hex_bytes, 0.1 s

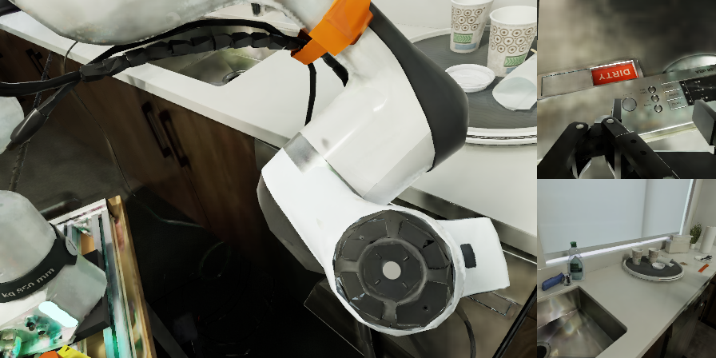R 118 472 305, 22 81 54, -71 -25 66, 65. Camera 1207, -12 67 73, 98 17 0

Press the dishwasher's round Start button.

8027F6808800800800012
